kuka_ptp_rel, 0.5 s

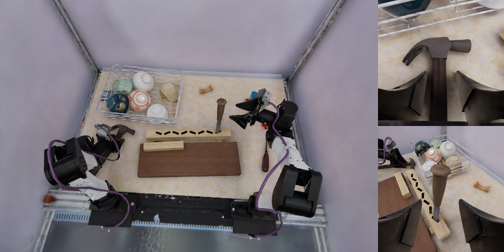R joints -9 82 47 27 -74 -4, 364 -203 246, 43 90 -4, 90 -43 -7, 66. L joints 31 96 14 49 50 23, 309 355 20, 85 -37 -37, -38 -92 6, 53. Camera -98 -30 987, 46 2 -89, 5 -100 0

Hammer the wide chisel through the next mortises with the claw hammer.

R: PTP_REL {A1 8.23, A2 6.15, A3 4.16, A4 4.34, A5 5.78, A6 4.86}
R: GRIP(65.5)
L: PTP_REL {A1 -0.94, A2 6.33, A3 0.19, A4 7.93, A5 -0.74, A6 -0.62}
L: GRIP(52.8)
